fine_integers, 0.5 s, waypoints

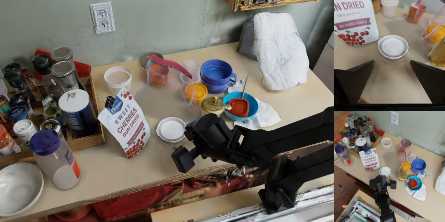R 221 175 32, 69 35 -63, 46 -89 0, 85. Camera -194 347 712, 62 -16 -77, -25 -97 0
22078,17456,3210,-25978,-6323,-12309,8496

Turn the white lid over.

25460,18642,1384,-24803,-5351,-14694,8596
